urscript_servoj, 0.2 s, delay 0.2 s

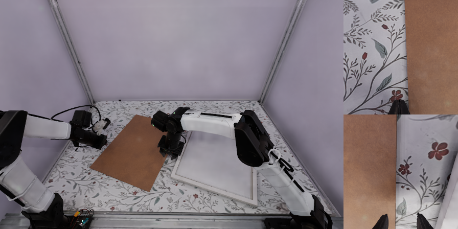R joints 56 140 122 -62 -4 74, 276 38 32, 5 19 -98, -29 -94 -19, 30. L joints -2 93 42 -7 10 17, 360 358 29, 52 -20 -83, -38 -93 -1, 0. Camera -179 3 650, 77 2 -63, 2 -100 -2
servoj([0.9846, 2.4479, 2.1320, -1.0760, -0.0737, 1.2891]) # right
rq_move(168) # right
servoj([-0.0337, 1.6253, 0.7334, -0.1264, 0.1776, 0.2981]) # left
rq_move(255) # left

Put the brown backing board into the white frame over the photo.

servoj([0.9953, 2.4600, 2.1004, -1.0618, -0.0508, 1.3070]) # right
rq_move(170) # right
servoj([-0.0285, 1.6810, 0.7102, -0.0267, 0.1455, 0.2842]) # left
